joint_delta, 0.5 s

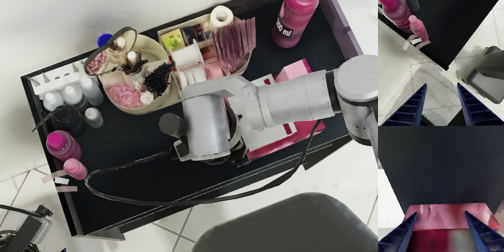R joints -71 -31 84 -87 -62 84 -103, 330 -137 32, 0 -22 -98, 100 1 0, 84. L joints -1 108 -38 -136 61 19 86, 242 278 145, 30 -37 -88, -78 -63 0, 55. Camera 142 40 1140, 21 -8 -97, -36 -93 0

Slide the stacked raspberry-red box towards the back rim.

R530409498444516480471501 L500500500500500500500501
